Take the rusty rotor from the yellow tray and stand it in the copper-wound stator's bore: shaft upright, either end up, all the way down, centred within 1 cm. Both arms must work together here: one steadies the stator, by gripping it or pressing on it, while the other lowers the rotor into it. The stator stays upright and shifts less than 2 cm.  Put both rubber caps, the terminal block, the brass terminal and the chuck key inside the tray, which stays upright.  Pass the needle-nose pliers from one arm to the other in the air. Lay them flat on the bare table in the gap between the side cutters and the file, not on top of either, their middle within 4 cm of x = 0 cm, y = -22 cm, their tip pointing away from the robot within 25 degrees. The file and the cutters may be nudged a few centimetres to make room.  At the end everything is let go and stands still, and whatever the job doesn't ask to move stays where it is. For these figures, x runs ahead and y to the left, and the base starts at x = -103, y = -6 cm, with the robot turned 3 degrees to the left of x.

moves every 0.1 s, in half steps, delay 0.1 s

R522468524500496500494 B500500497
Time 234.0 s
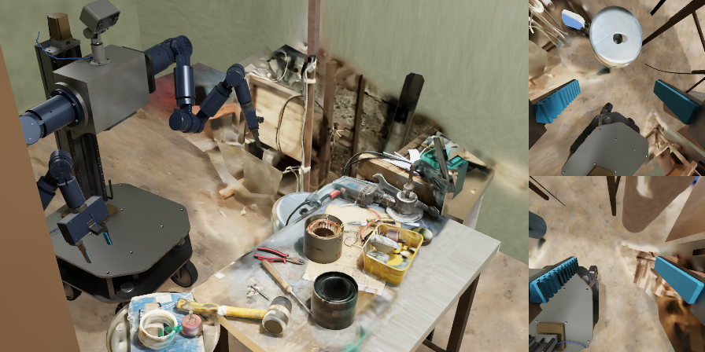C535 R366833619526596487451502413092e307811616 L493832789526595484516480403092e429806784 E500532

R548434548499492498493 L502500503
R558422556498490497490e618432456 L502500503
R558422556498490497492e602402437
R555422551497488499490
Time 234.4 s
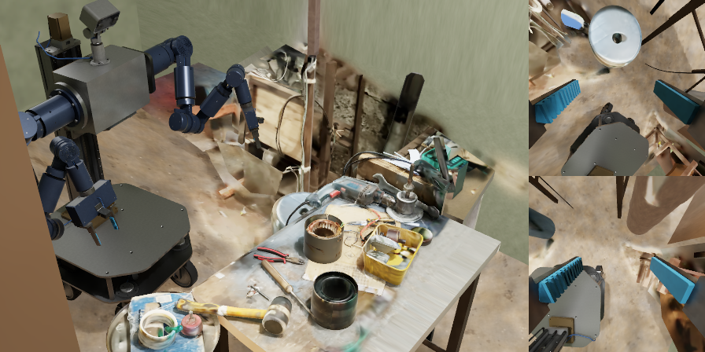C535 R374821628527596488453502412081e325803613 L493832788526595484515480403092e429806784 E500532

R555420551497490499491
R554420554496490498490e598398491
R554420554496490498492e588398502
R554420554496490498490
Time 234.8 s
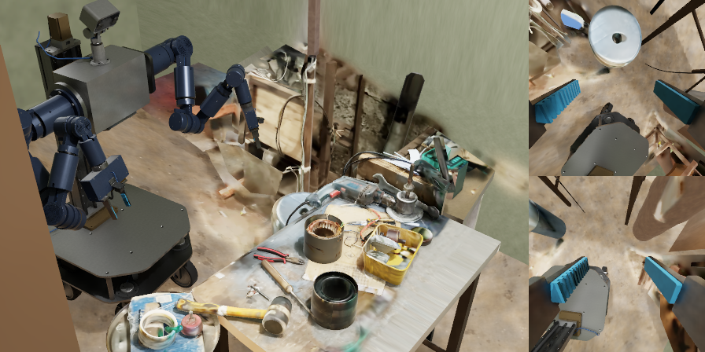C535 R386804640529595489459502409067e346784609 L493832788526595484515480403092e428806784 E500532

R552422555499490498491
R555430555503490493489
R530450533497496499491 L498496501
R529452532496496500500
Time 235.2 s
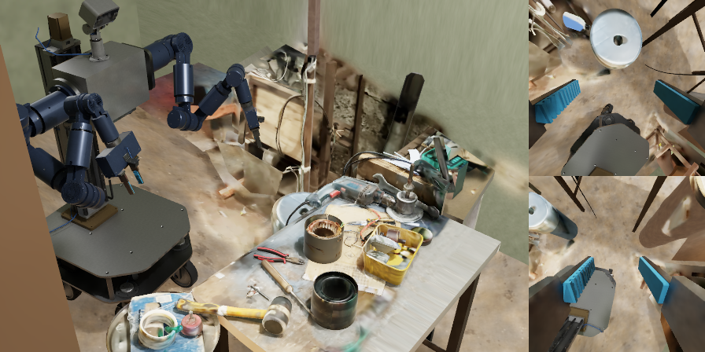C535 R397789651532594491466502406052e360769618 L494830789527595485516480403092e425803785 E500532

R524460523498498501500 L500508500
R529454532500496500491 L500512500
R523462526498496501491 L498516501
R530452533499496498500 L498514501
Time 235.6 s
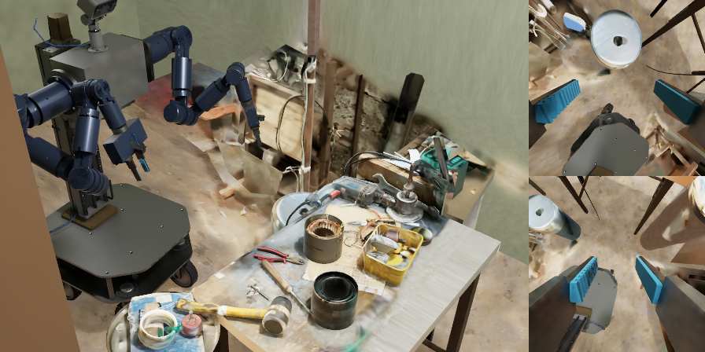C535 R402781656532594491468502405045e364762624 L494829789527595485516480403092e422798787 E500532

R523462526497496499500 L500516500
R529454532499496498492 L497514499
R524462523498498501492 L498518501
R529450532497496502500 L498514501
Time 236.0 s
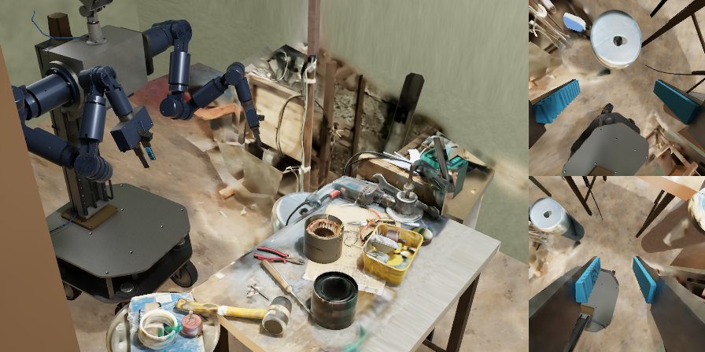C535 R408772663533594491471501404038e368754631 L494829789526595485516480403092e417793789 E500532

R523462526 L500516500
R505484511 L497514499
R501496502e502502499 L499516498
L500516500
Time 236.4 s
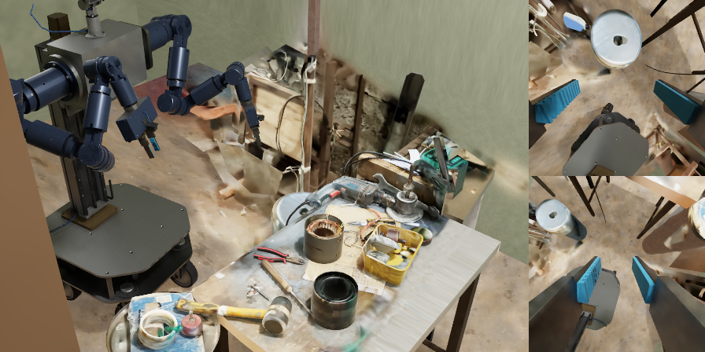C535 R411768666533594491473500404038e370749635 L494829789526595485516480403092e415789790 E500532

L500514500
L500510500
L500506500
hold
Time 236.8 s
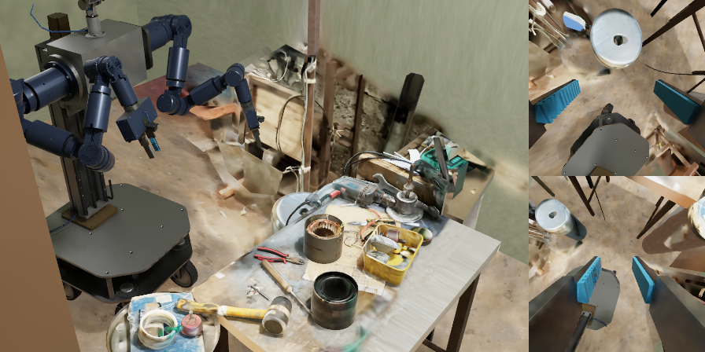C535 R411768666533594491473500404038e370749635 L494831789526595485516480403092e414790791 E500532

hold
hold
L505496490499504498500e503500501
L521484461496514493500e513498499
L538466425493528488500e528496499
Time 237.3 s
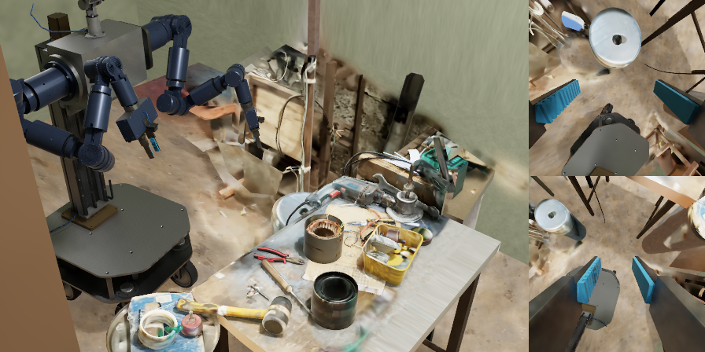C535 R411768666532594491473500404038e370749635 L495830785527595482512478403092e416789791 E500532

L548450388490542483500e544494499
L549432359486554478500e553490498
L541418341487564475500e563484496
L524410330490572473500e571478496
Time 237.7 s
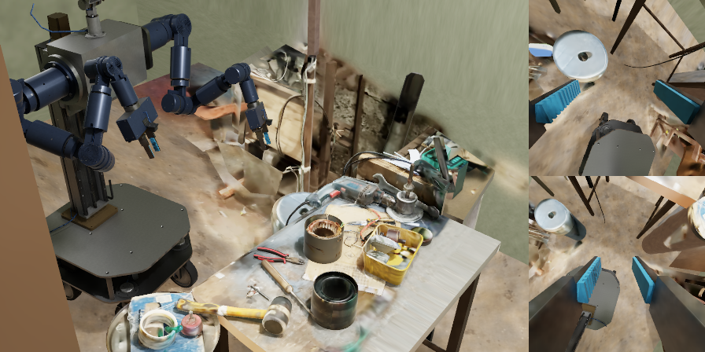C535 R411768666532594491473500404038e370749635 L504819760530589465475471407092e424788790 E500532

L502406327492578472500e576472498
L477408336497580472500e579466498
L457422353501580471500e577460499
L440440375505578474500e575454501
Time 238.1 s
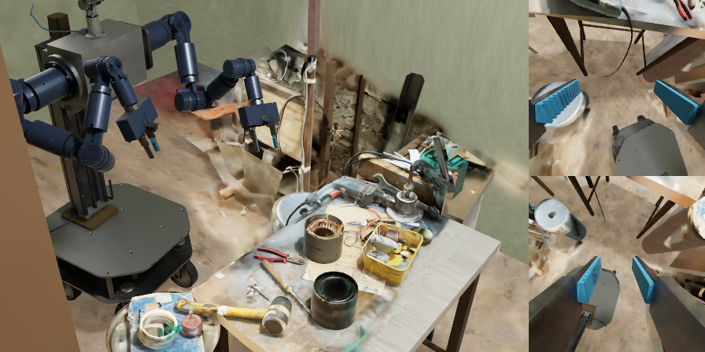C535 R411768666532594491473500404038e370749635 L500797719518581444417482447092e442780790 E500532

L428456401510574478500e575448501
L428478432515570482500e572442503
L434494458517562485500e565440502
L444506481520554487500e559440504
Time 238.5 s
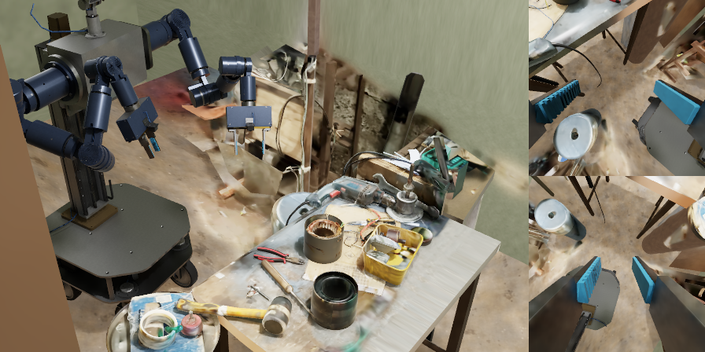C535 R411768666532594491473500404038e370749635 L486792703501584446400496492092e456770790 E500532

L455514499521548492500e551442504
L468518513520538495500e544448506
L478518518517528497500e535454507
L488514519512522497500e528462507
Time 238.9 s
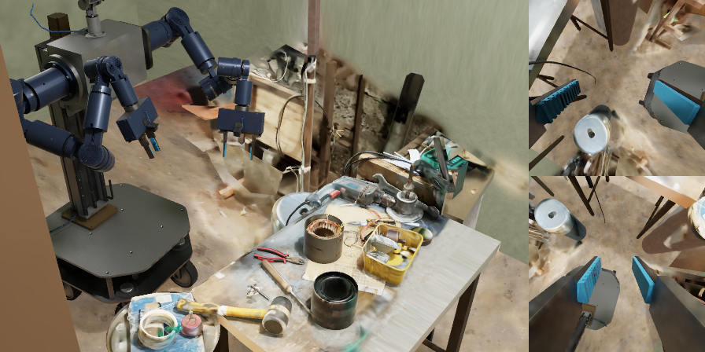C535 R411768666532594491473500404038e370749635 L476796703490591461403500526092e466759791 E500532

L493510516511516498500e518472503
L497506511507508500500e510482501
L500502504e503494501
hold
